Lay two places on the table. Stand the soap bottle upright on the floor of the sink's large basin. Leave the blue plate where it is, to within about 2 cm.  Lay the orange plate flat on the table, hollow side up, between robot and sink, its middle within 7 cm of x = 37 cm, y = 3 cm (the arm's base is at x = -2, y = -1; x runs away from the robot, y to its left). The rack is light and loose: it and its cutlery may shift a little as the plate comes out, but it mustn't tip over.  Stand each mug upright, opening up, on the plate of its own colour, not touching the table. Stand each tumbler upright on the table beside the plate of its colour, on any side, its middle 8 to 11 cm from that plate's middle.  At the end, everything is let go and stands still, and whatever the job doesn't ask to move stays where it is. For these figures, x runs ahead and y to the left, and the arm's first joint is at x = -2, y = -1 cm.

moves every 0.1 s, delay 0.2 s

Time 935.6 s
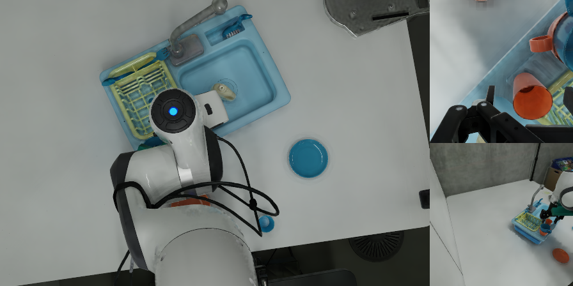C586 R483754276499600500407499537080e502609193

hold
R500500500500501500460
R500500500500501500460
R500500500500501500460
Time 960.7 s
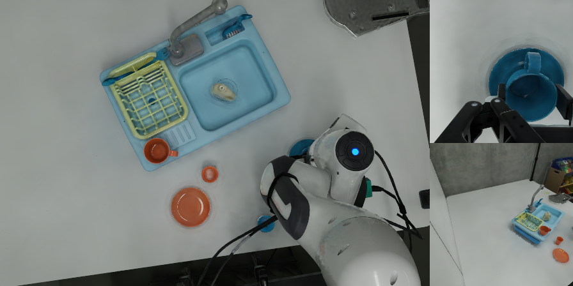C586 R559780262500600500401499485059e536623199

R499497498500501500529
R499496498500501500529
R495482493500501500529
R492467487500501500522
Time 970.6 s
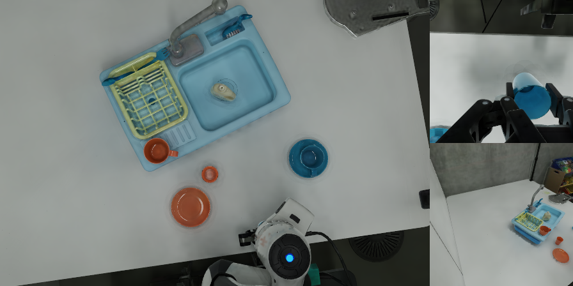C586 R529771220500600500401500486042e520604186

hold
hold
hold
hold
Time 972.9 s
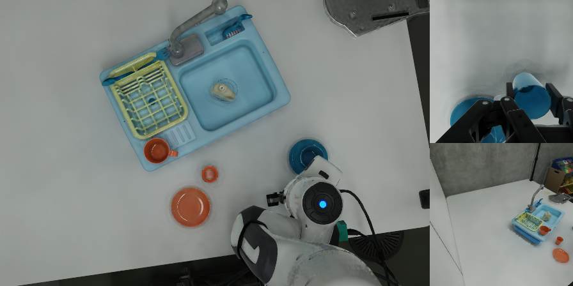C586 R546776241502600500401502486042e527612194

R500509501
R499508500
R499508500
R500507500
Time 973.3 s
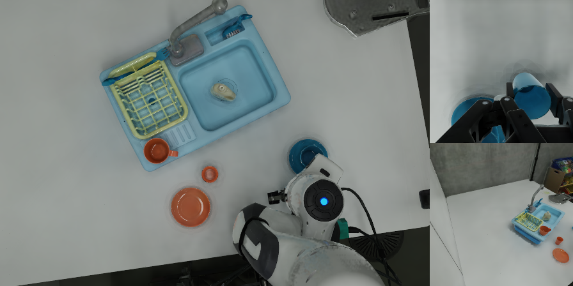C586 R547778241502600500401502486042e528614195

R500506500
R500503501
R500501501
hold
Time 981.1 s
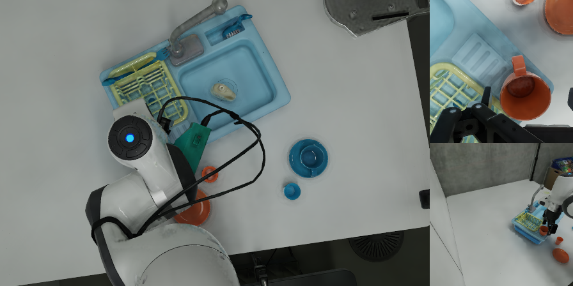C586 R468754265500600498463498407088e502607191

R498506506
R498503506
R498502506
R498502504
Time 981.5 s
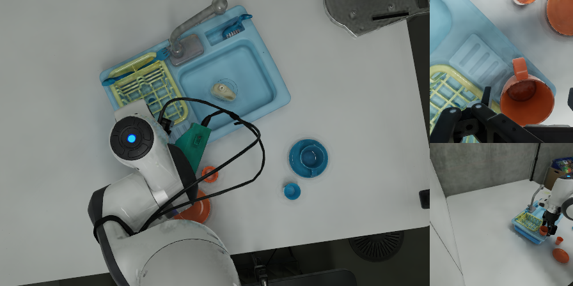C586 R468756265500600498464498407088e502608192

R499502502
R499501501
hold
hold
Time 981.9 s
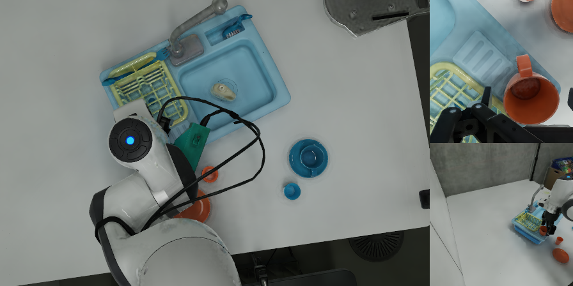C586 R468757266500600500463500407088e502608192

hold
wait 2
R500500500499500500460
R500500499499500500460
R500500499499500500460
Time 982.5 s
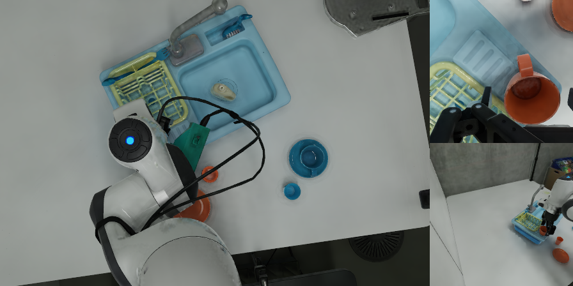C586 R468757267500600500463500407086e502608193

R500500499499500500460
R500500499499500500460
R501500499499500500460
R501500499499500500460
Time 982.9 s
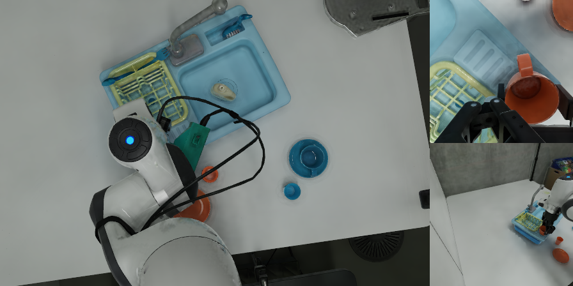C586 R468757267500600500463500407060e502608193

R501500499499500500460
hold
hold
hold
hold
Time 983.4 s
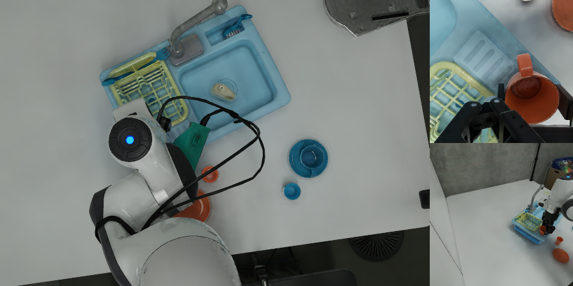C586 R468757267500600500463500407060e502608193

R501492495
R502484492
R502474491
R502465492
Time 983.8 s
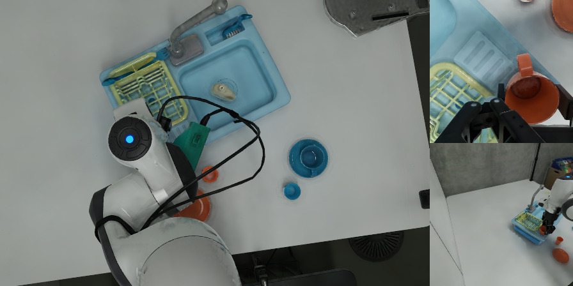C586 R468756267501600500463500407060e502608192

R502468493
R503475492
R504484491
R504490490
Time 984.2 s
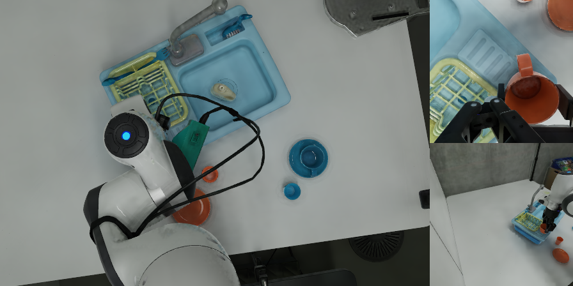C586 R468751267501600499462500408060e502606190

R503493490
R503493491
R502492493
R501493496
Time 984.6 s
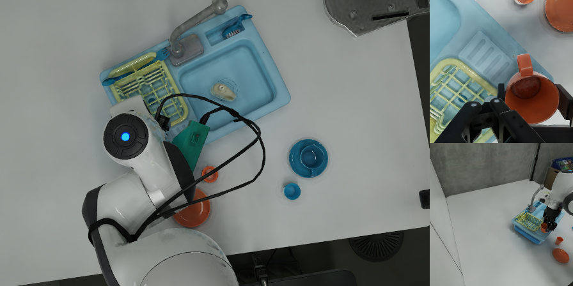C586 R468750266501600499462499407060e502605188

R501495498
R500498499
hold
R499502502
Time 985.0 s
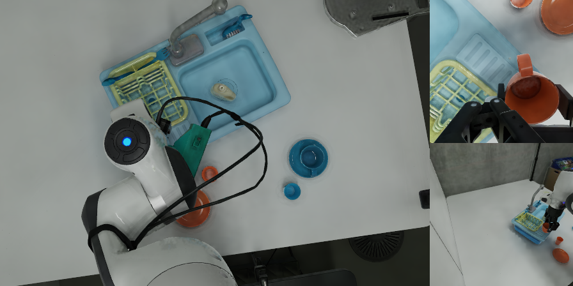C586 R469747264501600499463499407060e503603186

R498502503
R498502503
R498502503
R498502503
R499502503
R499502502
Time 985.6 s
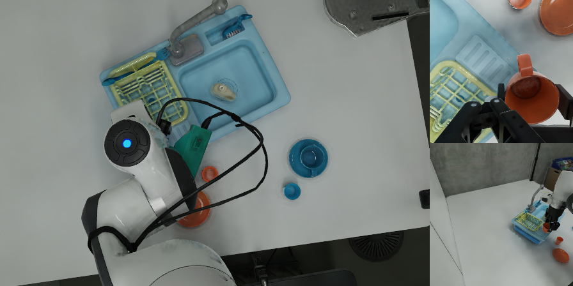C586 R469747264501600499463500407060e503603186

R499503502
R499503502
R506505488500496500490
R512508475500492500490
R516508469500491500490
R520507461500489500490
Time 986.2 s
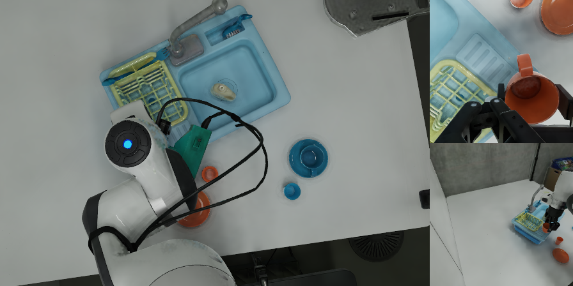C586 R469748263500600500464500407060e503603186

R523503457501488499490
R522499459501488499490
R523501458502488498490
R524504457502487498490
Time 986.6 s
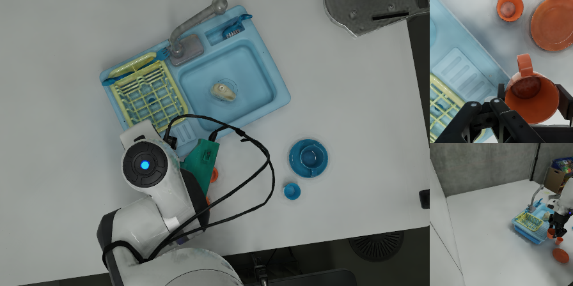C586 R473753254498600498474498404060e505602185

R522505461502488498490
R522513463502488498490
R521519467502489497490
R519520472502490497490
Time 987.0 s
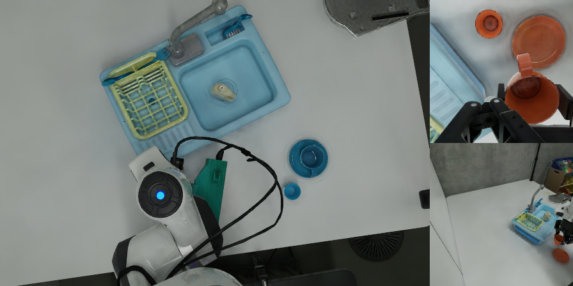C586 R478757243498600498484498401060e506600182

R513529478501492498490
R507534483501494499490
R504537487500496499490
R501529491
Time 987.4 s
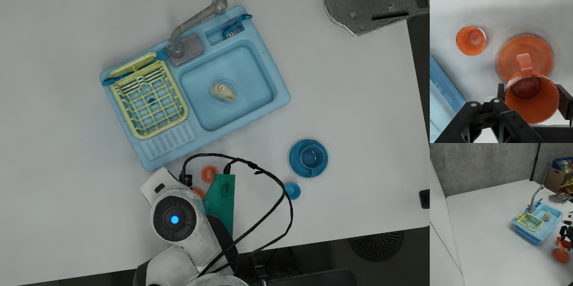C586 R483763235499600500494500400060e506601184

R500526496
R499522501
R499520504
R499519504
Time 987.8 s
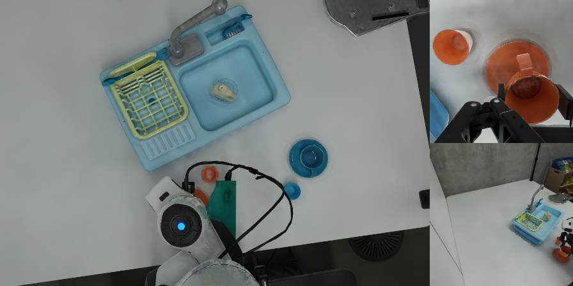C586 R484771231498600499496499400060e504606191

R499517503
R499515503
R499513503
R500512503
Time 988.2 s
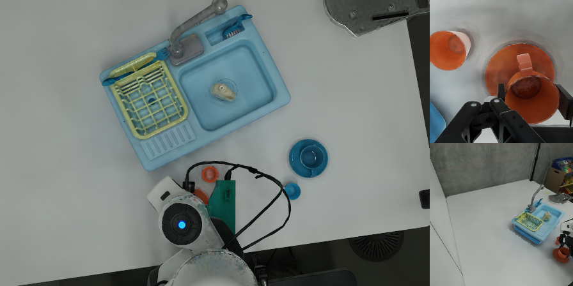C586 R484776232499600499496499400060e502610194

R500512502
R500510502
R499507502
R499504502
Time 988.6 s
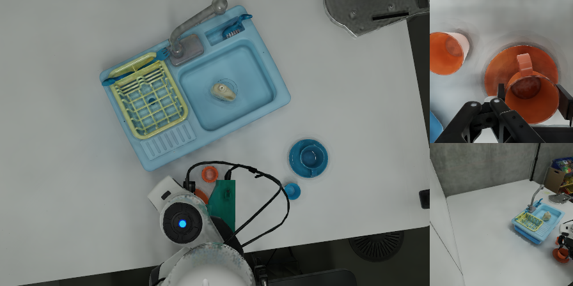C586 R484779232499600499496499400060e501613197

R499502502
R500501502
R500501502
hold
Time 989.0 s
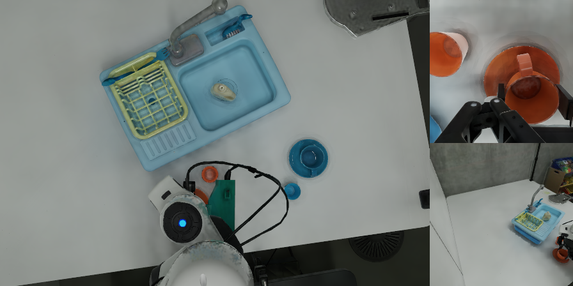C586 R484780232499600499497499400060e500614198

hold
hold
hold
hold
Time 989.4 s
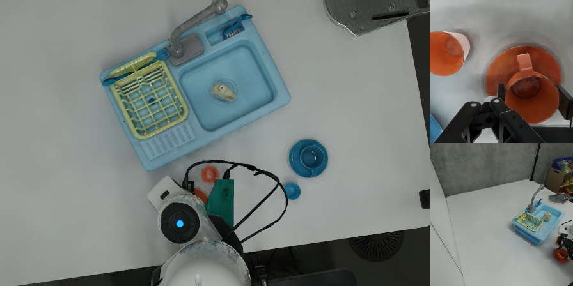C586 R484780232500600499497499400060e499614198

hold
hold
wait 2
R500499500500500500528
R500498500500500500528
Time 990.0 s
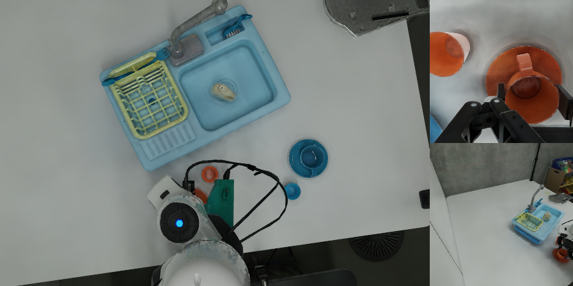C586 R484781232500600499496499400060e499614198

R500479500500500500528
R500460500500500500521
R500440499500500500513
R505425496
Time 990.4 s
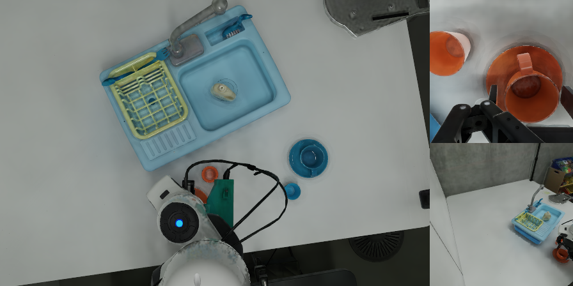C586 R483780233500600500496500400079e500613196

R509417492
R512416488499499498500
R513438485499498497500
R513461482499498497500
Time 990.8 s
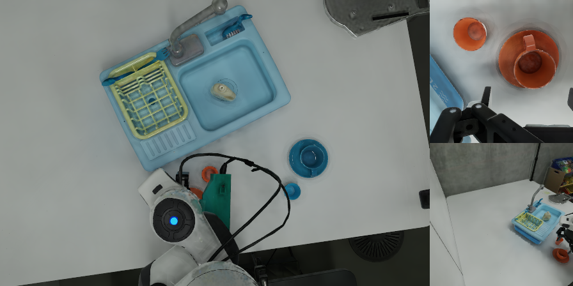C586 R481763236497600501495501400088e506603186

R512481482498498497500
R509492483497498498500
R507496487497498499500
R506496489497498499500
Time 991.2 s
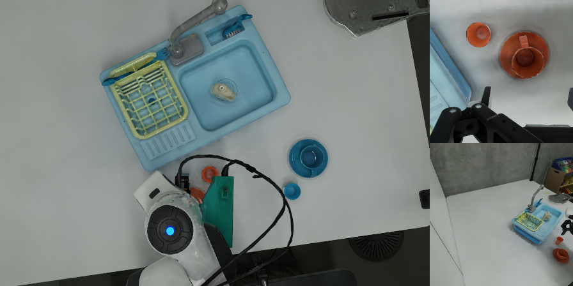C586 R482751235499600503495503400088e508594173

R505495492
R504495495
R502496498
R501497499
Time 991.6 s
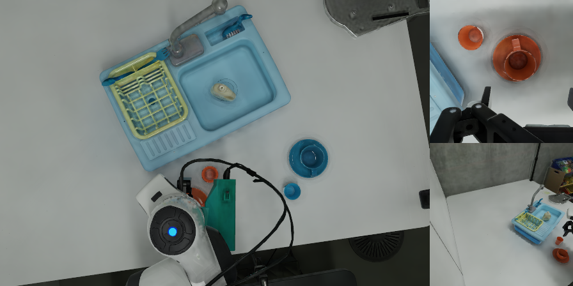C586 R484751233500600500496500400088e508594171

hold
hold
hold
R499502501
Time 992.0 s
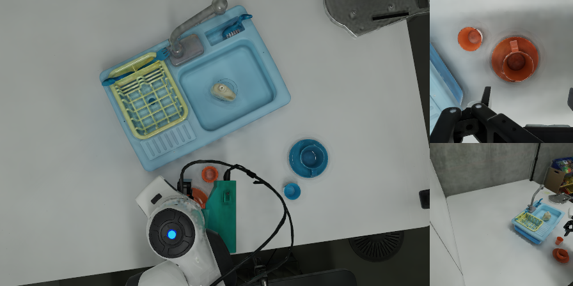C586 R484750232500600500497500400088e507593169

R499502501
R499502501
R499502501
R499502501
R499502501
R499502501
R499502501
R499502501
R499502501
R499502501
R499501502
R500501502
R500500503
R500500502
hold
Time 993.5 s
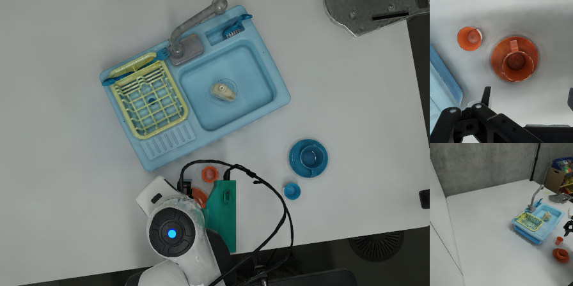C586 R484751232500600500497500400088e507593170

done
